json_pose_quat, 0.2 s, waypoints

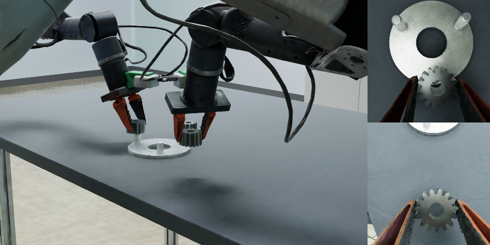R 218 -142 84, 16 38 -91, 91 -40 -1, 42. L 272 100 53, 12 -40 -91, -95 -33 1, 42. Camera -485 -890 353, 66 72 -23, 74 -67 0
{"right": {"position": [0.218, -0.142, 0.084], "rotation": [0.119, -0.819, -0.533, -0.177], "gripper": 0.042}, "left": {"position": [0.272, 0.100, 0.053], "rotation": [0.129, 0.796, -0.566, 0.170], "gripper": 0.042}}

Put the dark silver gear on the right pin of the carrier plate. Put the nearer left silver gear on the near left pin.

{"right": {"gripper": 0.000}, "left": {"position": [0.272, 0.100, 0.049], "rotation": [0.128, 0.795, -0.566, 0.173], "gripper": 0.000}}
